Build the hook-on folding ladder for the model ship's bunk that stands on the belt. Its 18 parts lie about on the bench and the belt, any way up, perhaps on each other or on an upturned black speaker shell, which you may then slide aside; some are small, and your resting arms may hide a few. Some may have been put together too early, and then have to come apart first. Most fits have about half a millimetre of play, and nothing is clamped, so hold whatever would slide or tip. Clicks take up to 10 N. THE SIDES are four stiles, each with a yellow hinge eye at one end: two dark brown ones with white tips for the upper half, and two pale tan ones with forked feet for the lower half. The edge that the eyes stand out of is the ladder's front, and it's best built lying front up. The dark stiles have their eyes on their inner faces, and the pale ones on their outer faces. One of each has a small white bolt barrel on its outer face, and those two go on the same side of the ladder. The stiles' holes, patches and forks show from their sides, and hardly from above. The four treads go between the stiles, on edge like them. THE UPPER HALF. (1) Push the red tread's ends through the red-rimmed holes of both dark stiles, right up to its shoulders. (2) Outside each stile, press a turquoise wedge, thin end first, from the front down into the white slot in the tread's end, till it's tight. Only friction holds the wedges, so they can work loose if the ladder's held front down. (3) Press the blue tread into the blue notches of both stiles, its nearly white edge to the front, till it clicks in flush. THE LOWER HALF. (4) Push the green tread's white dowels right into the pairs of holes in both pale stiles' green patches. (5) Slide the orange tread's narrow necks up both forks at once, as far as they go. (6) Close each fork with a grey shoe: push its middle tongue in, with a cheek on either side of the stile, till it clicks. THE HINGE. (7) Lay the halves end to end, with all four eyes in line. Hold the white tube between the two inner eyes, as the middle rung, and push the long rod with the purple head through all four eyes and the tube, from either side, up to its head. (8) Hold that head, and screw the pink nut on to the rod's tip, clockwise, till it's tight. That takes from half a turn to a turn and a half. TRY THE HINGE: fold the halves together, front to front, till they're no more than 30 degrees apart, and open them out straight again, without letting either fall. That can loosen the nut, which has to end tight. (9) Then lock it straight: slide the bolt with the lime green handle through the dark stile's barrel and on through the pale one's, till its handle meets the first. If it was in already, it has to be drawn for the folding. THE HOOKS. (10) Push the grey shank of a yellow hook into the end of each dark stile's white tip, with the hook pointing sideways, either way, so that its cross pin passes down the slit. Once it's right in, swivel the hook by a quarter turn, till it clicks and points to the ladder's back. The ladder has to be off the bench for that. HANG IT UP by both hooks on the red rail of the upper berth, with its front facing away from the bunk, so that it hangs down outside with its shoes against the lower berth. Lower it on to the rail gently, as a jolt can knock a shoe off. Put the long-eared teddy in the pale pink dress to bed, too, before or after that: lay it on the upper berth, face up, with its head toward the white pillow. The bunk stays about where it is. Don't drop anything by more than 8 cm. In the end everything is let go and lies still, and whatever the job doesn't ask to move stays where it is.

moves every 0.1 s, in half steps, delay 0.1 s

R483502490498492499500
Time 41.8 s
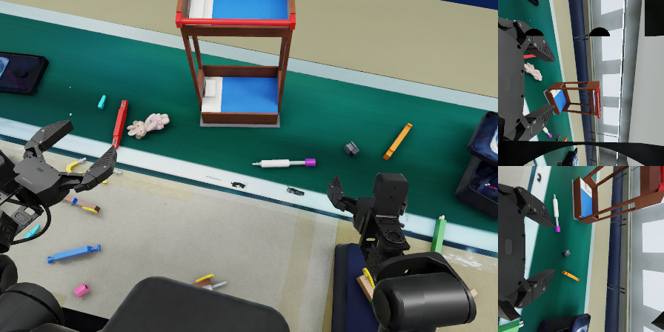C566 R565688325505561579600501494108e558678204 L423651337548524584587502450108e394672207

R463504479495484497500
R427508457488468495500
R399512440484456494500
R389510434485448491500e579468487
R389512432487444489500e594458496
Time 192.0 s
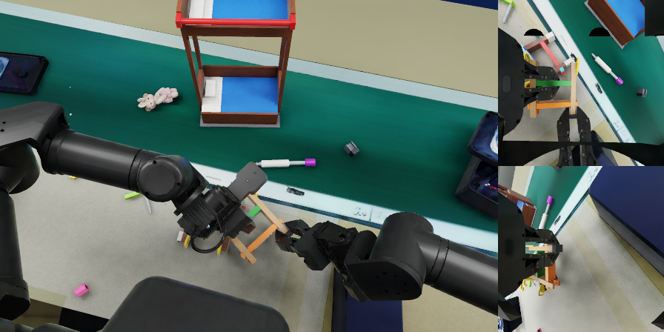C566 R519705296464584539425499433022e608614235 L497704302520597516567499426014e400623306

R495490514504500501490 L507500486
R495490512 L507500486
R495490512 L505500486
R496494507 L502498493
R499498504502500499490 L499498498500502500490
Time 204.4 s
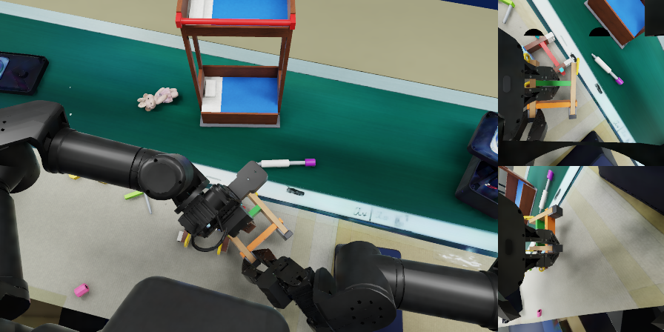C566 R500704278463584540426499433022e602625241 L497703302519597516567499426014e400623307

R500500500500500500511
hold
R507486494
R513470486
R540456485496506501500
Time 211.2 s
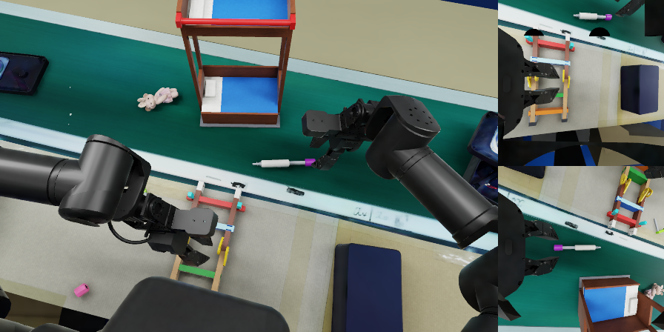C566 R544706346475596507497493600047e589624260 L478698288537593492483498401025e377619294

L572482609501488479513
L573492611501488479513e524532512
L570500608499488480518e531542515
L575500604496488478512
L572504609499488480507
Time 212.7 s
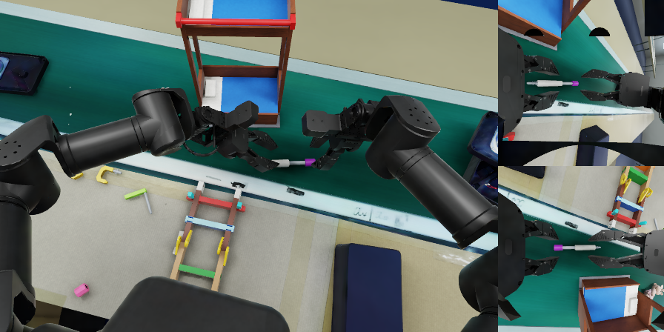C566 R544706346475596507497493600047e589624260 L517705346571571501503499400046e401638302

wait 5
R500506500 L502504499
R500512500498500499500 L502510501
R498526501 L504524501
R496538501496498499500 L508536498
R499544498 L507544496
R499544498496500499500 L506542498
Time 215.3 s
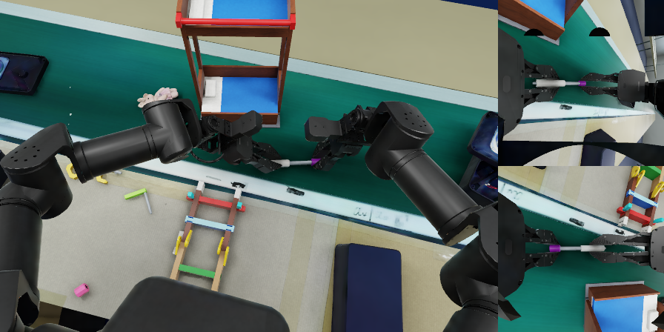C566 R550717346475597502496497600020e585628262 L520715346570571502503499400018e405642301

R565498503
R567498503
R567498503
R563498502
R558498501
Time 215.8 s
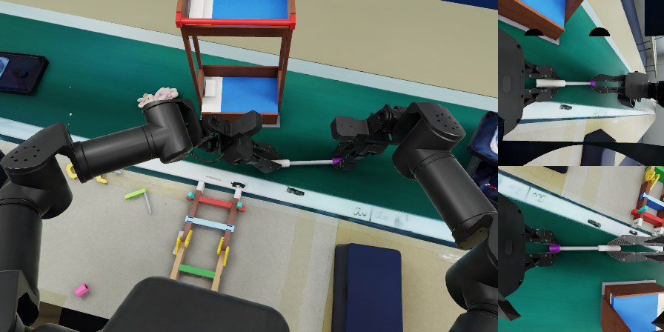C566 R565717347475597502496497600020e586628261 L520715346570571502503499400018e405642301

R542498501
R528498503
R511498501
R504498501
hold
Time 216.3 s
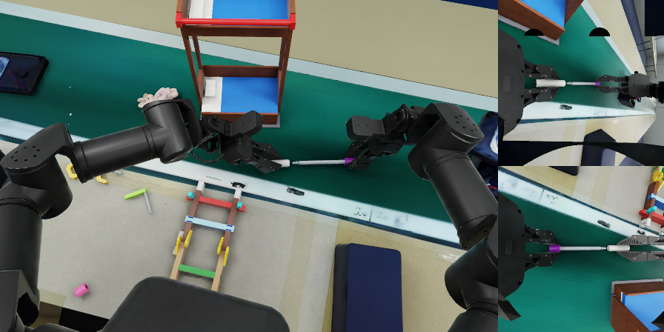C566 R571717347475597502497498600020e586627261 L520715346570571502503499400018e405642302

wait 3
R502478501 L500480500
R502460501 L500462500
R489446482502504501490 L490434484501504498490
R475444459 L479418466501506498490
R452466422501506502490 L454424438501508498490
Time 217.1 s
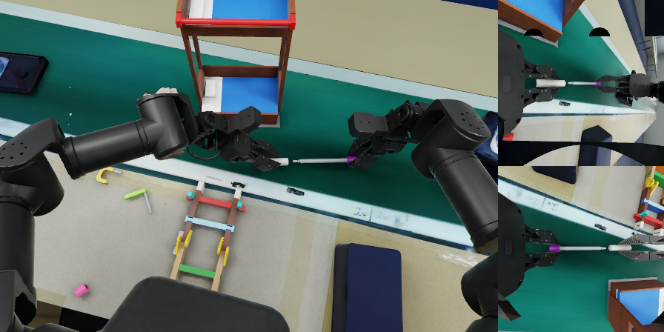C566 R570710344476597502498498600020e592624256 L517707343570572501502499400018e400639301

R437486397501510502490 L440434415501510498490
R428498376499508502490 L428458399500512500490e407486452
R430500376497508503490 L429470397499514498490e413490445
R428500376497508503490 L427486389499514498490
R430498378499508502490e523508438 L423494390499514498490
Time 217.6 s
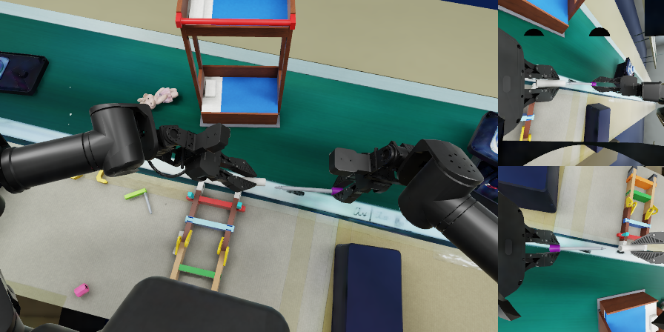C566 R554707315476597505509498600020e605621236 L497695320570571495492500400018e377631290

R430498376498508501490e517512446 L423498388498514499490
R428500376497508503490 L422502386498514501490
R428500376497508503490 L423502388498514499490
R433500379496508501490 L425504388498512499490
R437506395496506501490 L444520415498508499490
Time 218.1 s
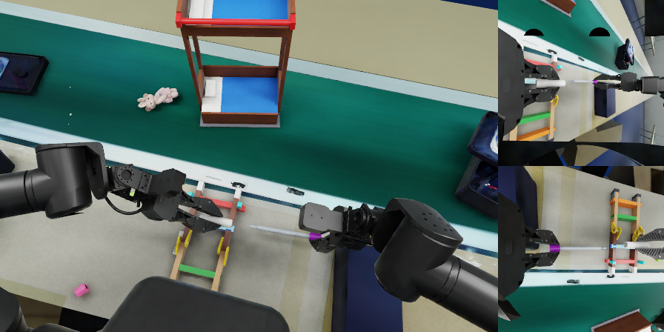C566 R537707285476597506518499598020e609623226 L477696294569571488482501402018e360623273

R445514411499506502490 L466532441496506499490
R462522450 L484532469
R478528479 L495528489
R493518498 L503514495
R495508497 L503504495
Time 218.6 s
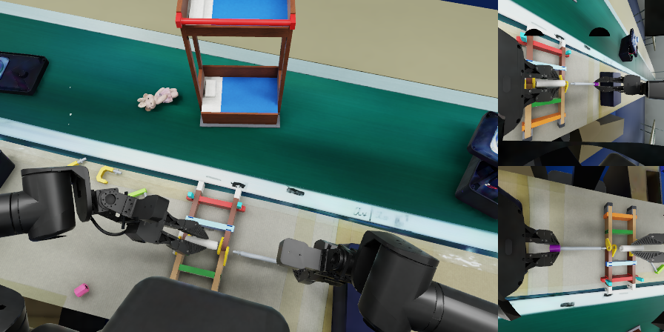C566 R530711274475597506521500598020e607628225 L472703287569571485479500402018e356620267

L503498497
L503498497
L503498495
L501498496
L501498498
hold
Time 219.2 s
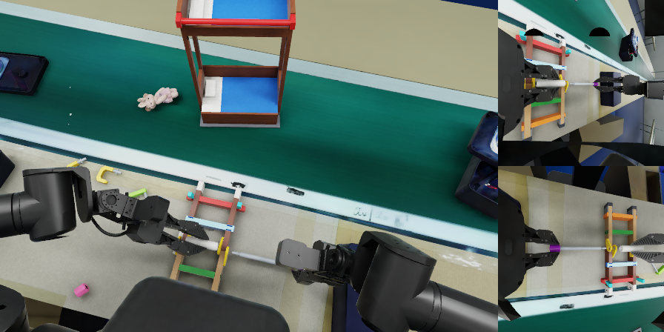C566 R529711274475597506521500598020e607629225 L472702287569571485479500402018e356621267

hold
L501502498498502494490
L501506498497502488490
L498512499498500492490
L498514499
L500510500
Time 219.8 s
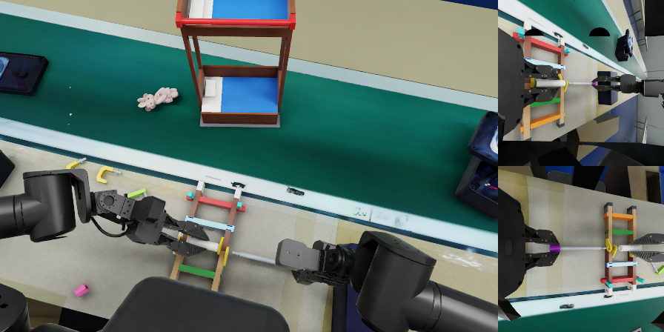C566 R529711274475597506521500598020e607629225 L473704286573567484478500402018e356621267

L500510500
L498506501
L496502501
L496506501501500502490
L496510501501500504490
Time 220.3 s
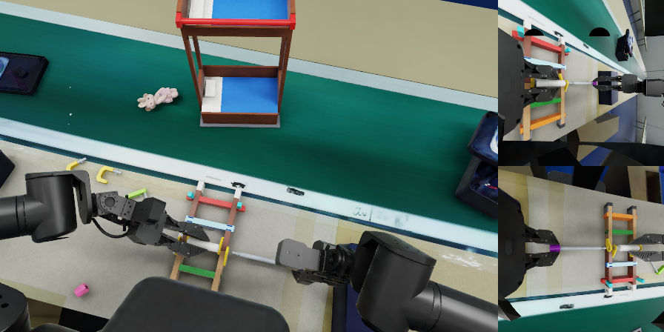C566 R529711274475597506521500598020e607629225 L473704286573566484478500402018e356622267

L496512501502500506490
L498514501
L498514501502500506490
L498516501500498506490
L498516501
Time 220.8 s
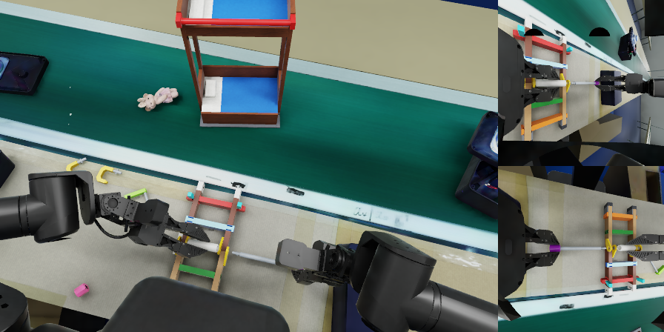C566 R529711274475597506521500598020e607629225 L473707286570569484478500402019e357623268

L499516502501500504490
L497514503
L496508501
L496506501
L496506501
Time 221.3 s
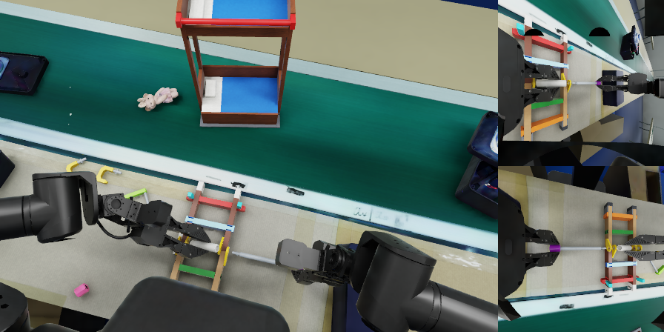C566 R529711274475597506521500598020e607629225 L473708286570570484478500402019e357623269

L496506501
L496506501
L496506501
L496504501
hold
L504496501
L504496501
L502496499
hold
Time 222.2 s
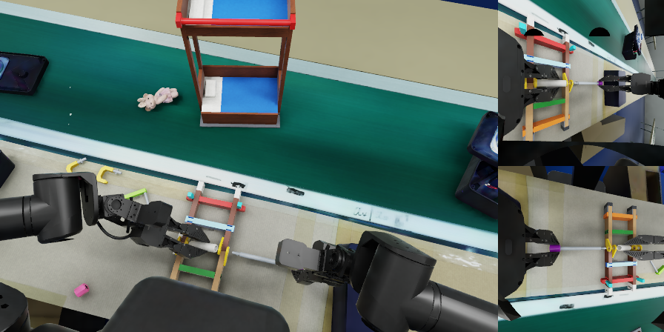C566 R529711274475597506521500598020e607629225 L472709286569571485478500402019e357624269

hold
hold
R498500501
R494500502
R492500502
R492498502499500498490
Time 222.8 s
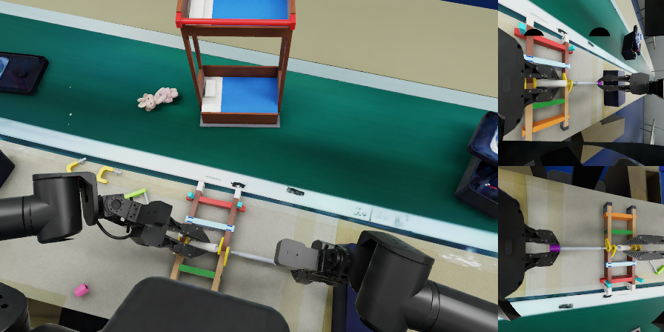C566 R528712274475597506521499598020e607630227 L472709286569571485478500402019e357624269

R490498503
R486498504
R484500502e492498525
R482500503e491498527
R483498507
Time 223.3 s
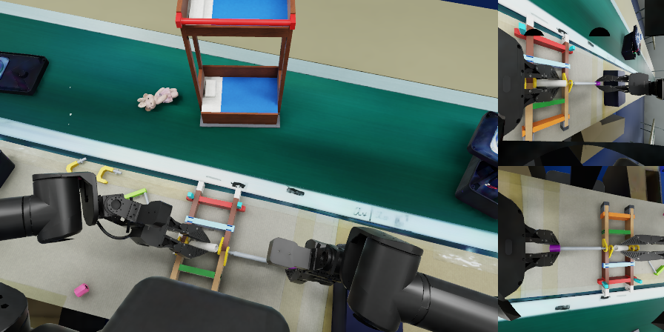C566 R524712275475597506521499598020e604632231 L472709286569571485478500402019e357623269

R483498505
R481498505
R481500505
R480500503e489500528
R480498503e489496530
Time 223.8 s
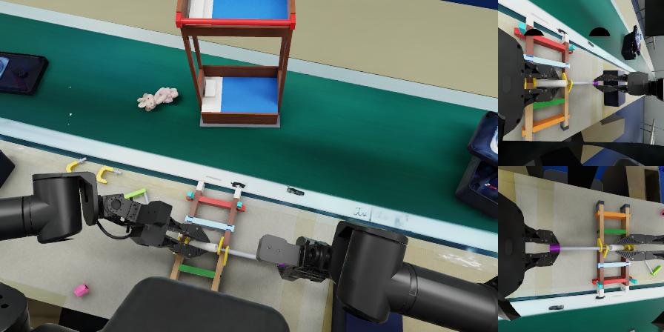C566 R520712276476597506521499598020e601635237 L472709286569571485478500402019e357623269

R481498507
R481498505
R485498504
R486498504e493490520
R482498503e494486524
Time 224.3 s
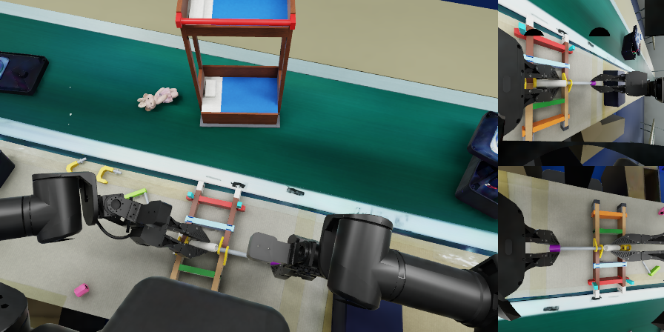C566 R517712277477597506521499598020e597636242 L472709286569571485479500402019e357623269

R479496506
R465496509
R453494510
R443490511502498506490e471502541
R442490509500498506490e472492543 L501502496
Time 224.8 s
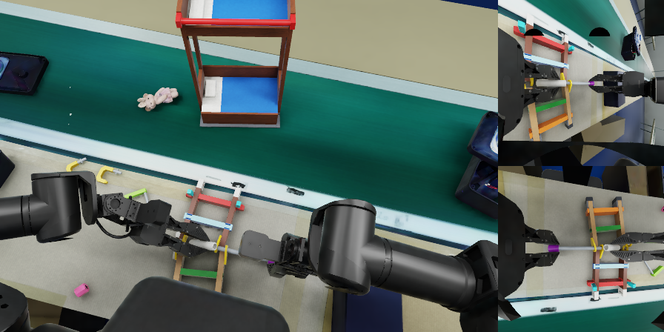C566 R514713278479598505522499598020e594637247 L472709287569571485479501402019e357623268

R447490510502496508490 L503504495
R451490509503496510490 L503504495
R462490506502498508490e488494518 L506506492
R468490504502498508490e493492514 L506504492
R482492501 L504504493
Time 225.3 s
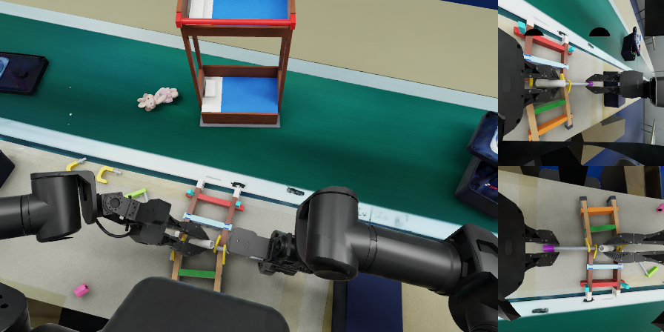C566 R509712279479598505521500598020e590635253 L472709287569571486479501402019e357623268

R480492501502500506490 L504502493
R480492501502500506490 L502502493
R480492501500498506490 L502504493
R480492501500498506490 L504504493
R480492501502500506490 L504502493
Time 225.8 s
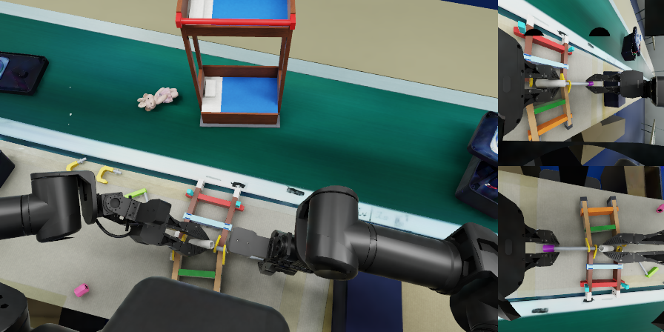C566 R509712279479598505521500598020e591635253 L472709287569571485479501402019e357623268

R480492501502500506490 L502502493
R480492501502500506490 L502504493
R480492501502500506490 L504504493
R480492501502498506490 L502502493
R480492501502498506490 L502502493
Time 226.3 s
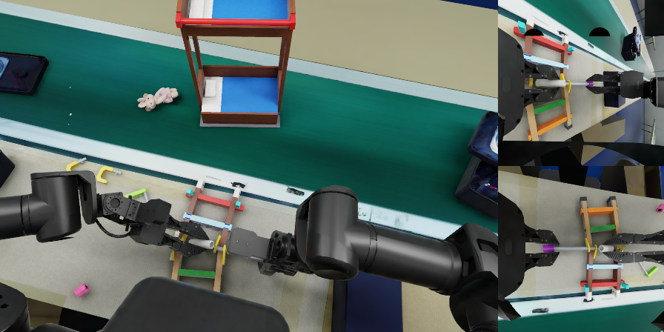C566 R509712279479598505521499598020e591635253 L472709287569571485479501402019e357623268

R480492501502498506490 L504504493
R480492501500500506490 L504504493
R480492501500500506490 L502502493
R480492501502500506490 L502502493
R480492501502498506490 L502504493
R480492501502498506490 L502504493
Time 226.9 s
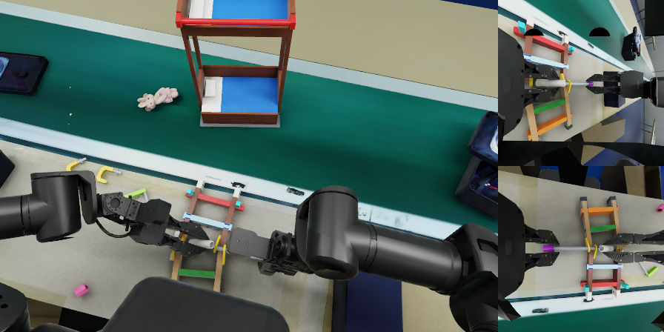C566 R509712279479598505521500598020e591635253 L472709287569571485479501402019e357623268

R480492501502498506490 L502502493
R480492501502500506490 L502502493
R480492501502500506490 L504504493
R480492501500500506490 L504504493
R480492501500498506490 L502502493
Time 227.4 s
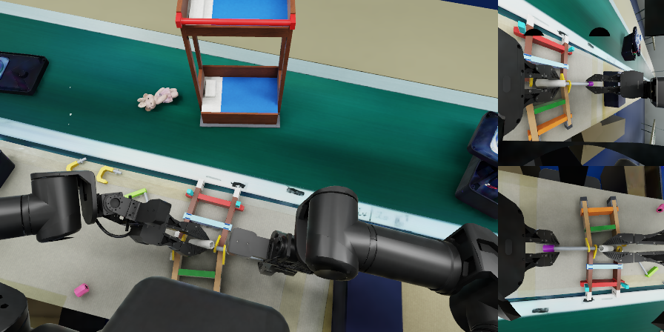C566 R509712279479598505521500598020e591635253 L472709287569571485479501402019e357623268

R480492503502498506490 L502502493
R480492501502500506490 L504502493
R480492501502500506490 L502504493
R480492501502498506490 L502502493
R480492501502498506490 L502502493
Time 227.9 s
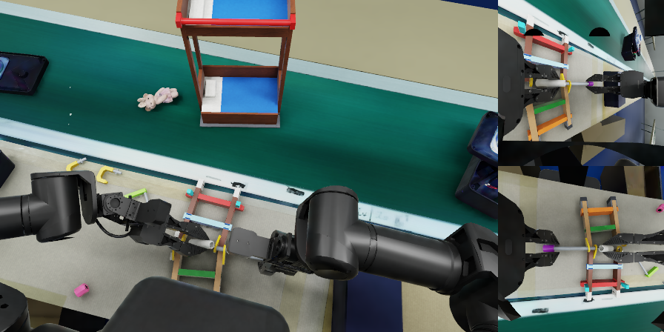C566 R509712279479598505521500598020e591635253 L472709287569571485479501402019e357623268

R480492501502500506490 L504504493
R480492501502500506490 L504502493
R480492501500498506490 L502502493
R480492501500498506490 L502504493
R480492501502500506490 L502502493
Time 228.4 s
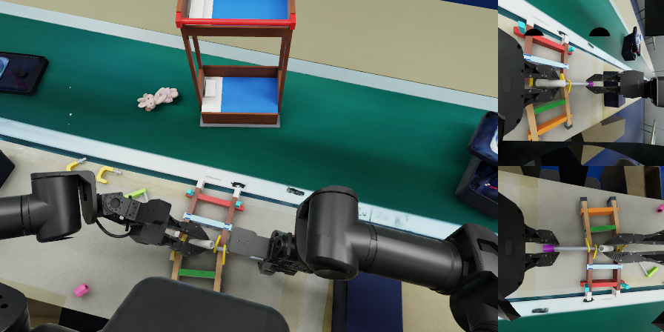C566 R509712279479598505521500598020e591635253 L472709287569571485479500402019e357623268

R480494501502500506490 L502502493
R480494501502500506490 L504502493
R480492501502498506490 L504502493
R480492501502498506490 L502504493
R480492501502500506490 L502504493
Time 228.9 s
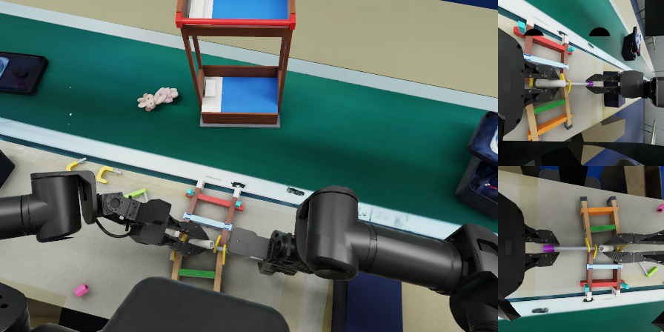C566 R509712279479598505521499598020e591635253 L472709287569571485479501402019e357623268

R480492501500500506490 L502502493
R480492501500498506490 L504502493
R480492501502498506490 L504504493
R480492501502500506490 L502504493
R480492501502500506490 L502502493
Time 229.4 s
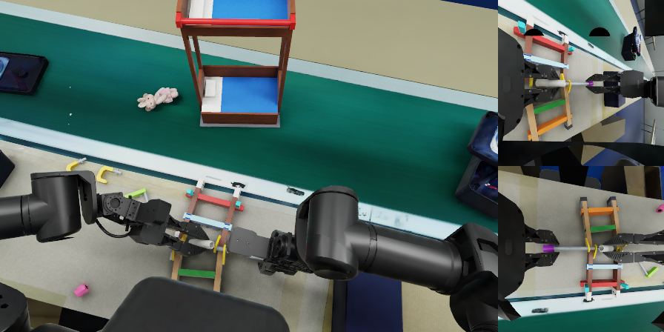C566 R509712279479598505521500598020e591635253 L472709287569571485479501402019e357623268

R480492501502498506490 L504502493
R480492501502498506490 L504504493
R480492501 L502504493
R480492501 L502502493
R480492501 L504502493
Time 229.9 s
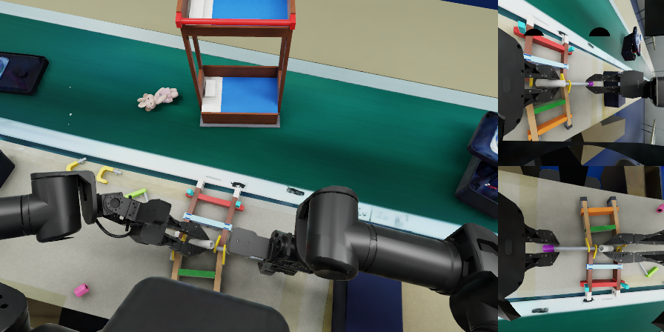C566 R509712279479598505521499598020e591634253 L472709287569571485479501402019e357623268

R491492496502500506490 L504504493
R502490493501502504490 L502504493
R497492497499500502490 L502502493
R490494503498496501490e499466521 L503502495
R487496506e502458522
R485498506501496504490
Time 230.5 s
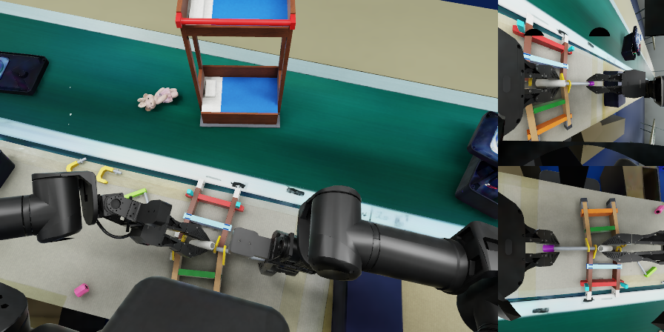C566 R509712278478597505521500598020e592632253 L472709287569571485479500402019e357623269

R480500503502500508490
R475498500502504508490
R471494499502502506490e493482519
R468490504501498504490e487472528 L499504496
R470488506 L499504496
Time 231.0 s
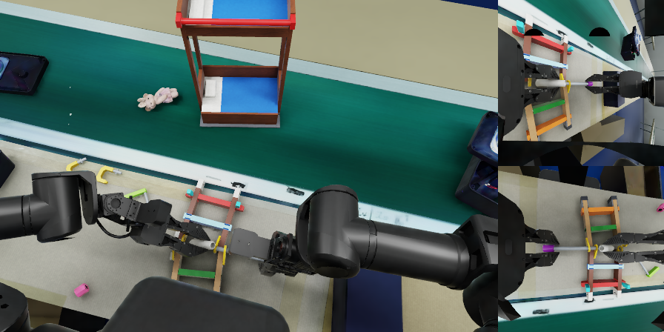C566 R509713278479598505521500598020e592628255 L472709287569570485479500402019e357623269

R470488506502498508490 L499504496
R470488504502500508490 L501504496
R470488504502500508490 L501504496
R470490504502500508490 L501504496
R472490503502498508490 L501504496
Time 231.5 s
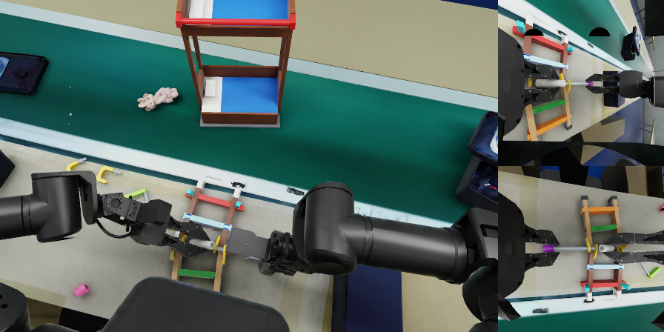C566 R509713279480598505521500598020e591626257 L472709287569571485479500402019e357623269

R472490503502498508490 L501504496
R472488503502498508490 L501504496
R472488503502498508490 L501504496
R472488503502498508490 L501504496
R472490503502500508490 L501502496
R472490503502500508490 L501502496
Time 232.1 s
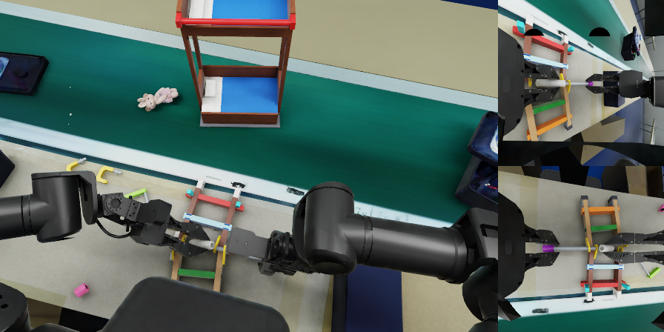C566 R509713279480598505521500598020e591626257 L472709287569571485479500402019e357623269

R472490503502498508490 L501504496
R479486499500502506490 L501504496
R486484493500506506490 L501504496
R492484492501508504490 L501502496
R499488490501510502490e507478502 L501500496
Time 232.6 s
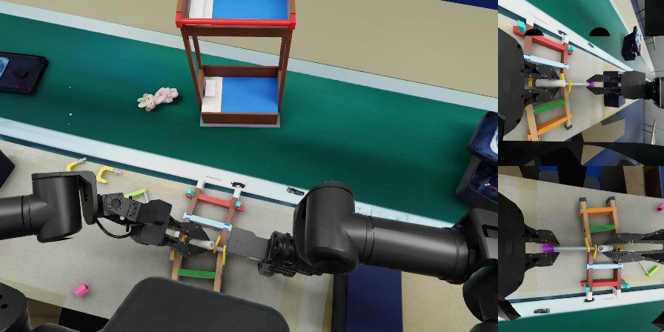C566 R508711277479598506524500597020e591626257 L472709287569571485479500402019e357623269

R497490497498504501490e499470513 L501500496
R495492505499498498490
R490496509500496500490
R486500508501496504490
R483500505503500505490
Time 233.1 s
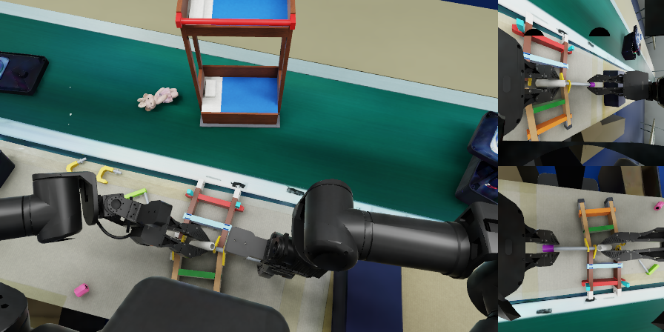C566 R508711277480598504525501597020e591623258 L472709286569571485479500402019e357623269

R480498501503504505490e497488505
R476494502e491482515
R473490507501500504490
R473490509
R475490507
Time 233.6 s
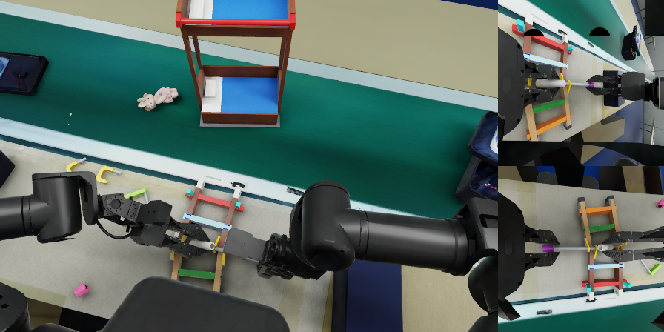C566 R508712277482598505526500597020e590621260 L472709286569571485479500402019e357623269

R475490507502500506490
R475490507502500506490
R475490507502500506490
R475490507502500508490
R475490507502500508490
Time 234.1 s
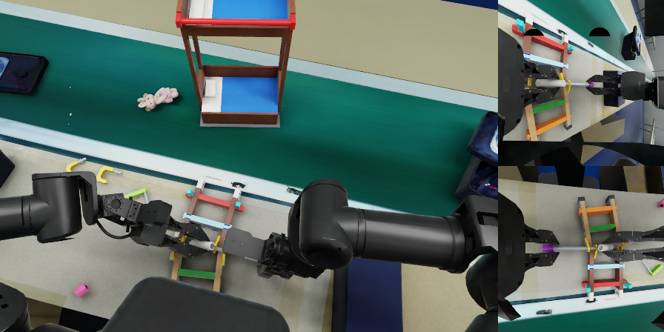C566 R508712277482598504526500597020e589621260 L472709286569571485479500402019e357623269

R475490507502500508490
R475490507502500508490
R475488507502500508490
R475488507502500508490
R475488507502500508490
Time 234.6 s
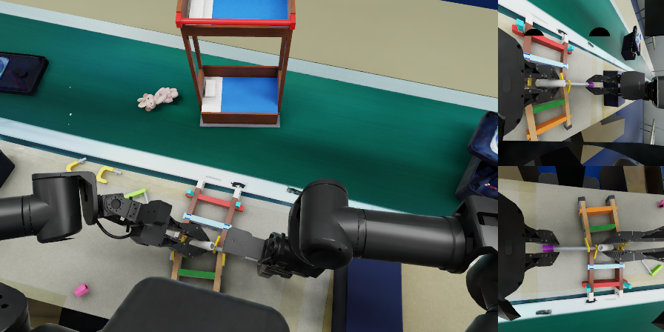C566 R508712277482598504525501597020e590621260 L472709286569571485479500402019e357623269

R475490507502500508490
R483492505502500506490
R490494503501500504490
R502496499501500502490
R512498497
